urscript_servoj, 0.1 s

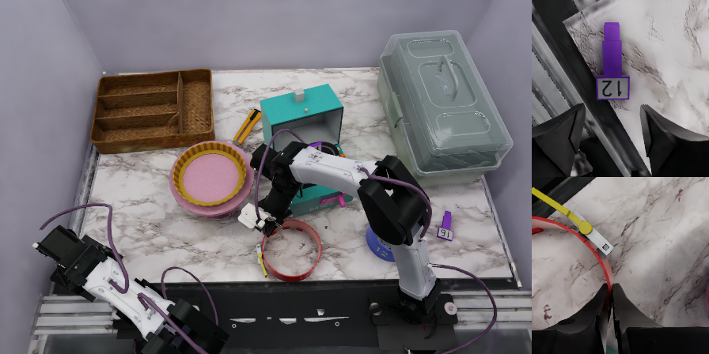R joints 48 119 88 -62 -44 -96, 181 39 51, -57 43 -70, 60 80 0, 3. L joints 55 39 23 -43 -3 -6, 83 443 48, 24 46 -86, 89 -45 0, 55. Camera -156 38 956, 48 0 -88, -1 -100 -1
servoj([0.8451, 2.0811, 1.5308, -1.0883, -0.7710, -1.6794]) # right
rq_move(245) # right
servoj([0.9681, 0.6845, 0.4012, -0.7437, -0.0514, -0.1105]) # left
rq_move(83) # left

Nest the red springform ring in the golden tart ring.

servoj([0.8449, 2.0655, 1.5626, -1.1341, -0.7713, -1.6807]) # right
rq_move(255) # right
rq_move(80) # left
